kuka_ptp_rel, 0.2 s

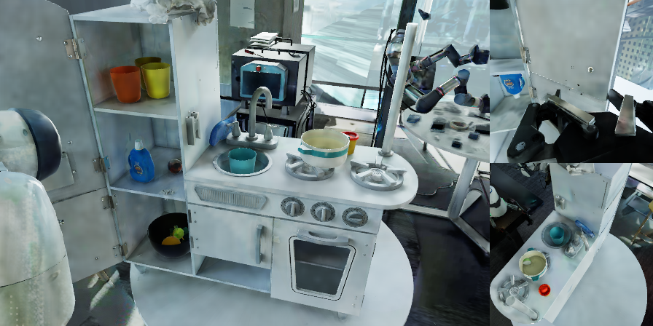R joints 39 17 39 -143 -125 89 154, 331 495 -93, 95 31 7, -31 95 2, 88. Camera -126 -337 486, 80 36 -49, 41 -91 0

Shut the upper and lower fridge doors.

PTP_REL {A1 -4.53, A2 -4.27, A3 3.60, A4 -1.94, A5 1.32, A6 6.17, A7 -0.36}
GRIP(87.4)
